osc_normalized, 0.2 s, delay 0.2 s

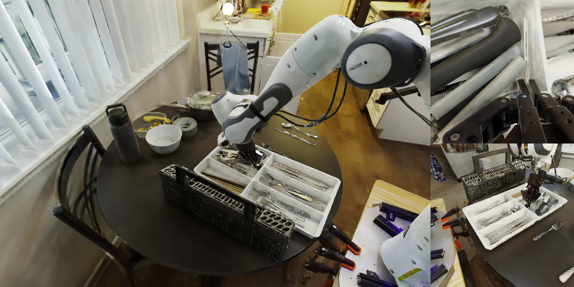R 531 -73 34, -42 -23 -88, -91 8 41, 6. Camera 221 557 731, 50 -58 -64, -77 -64 -1

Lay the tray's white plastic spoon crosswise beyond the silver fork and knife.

[-0.010, 0.035, 0.046, 0.000, 0.000, 0.000, 1.00]
